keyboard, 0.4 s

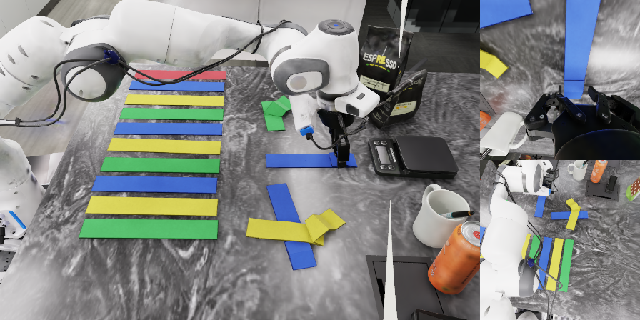R 257 692 731, 20 98 0, -1 1 100, 67. Camera 711, 1 70 72, 100 -1 0

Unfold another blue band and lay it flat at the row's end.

> a35 r48
